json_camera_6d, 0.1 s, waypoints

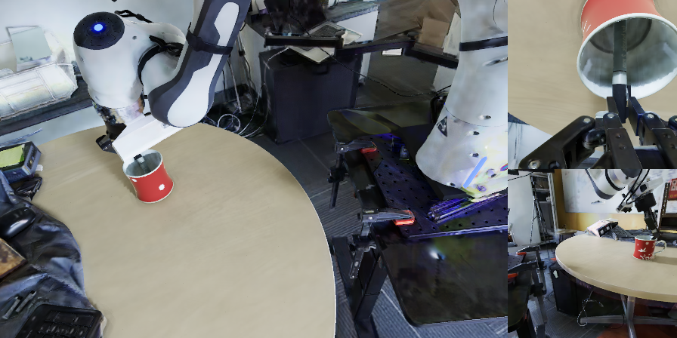R -283 -48 748, -19 43 88, -74 53 -42, 18. Camera 576, -10 -70 -71
{"arm": {"position": [-0.283, -0.048, 0.748], "rotation": [0.648, 0.730, -0.216, -0.737, 0.529, -0.422], "gripper": 0.018}}

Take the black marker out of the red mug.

{"arm": {"position": [-0.291, -0.064, 0.742], "rotation": [0.649, 0.729, -0.220, -0.737, 0.530, -0.419], "gripper": 0.000}}
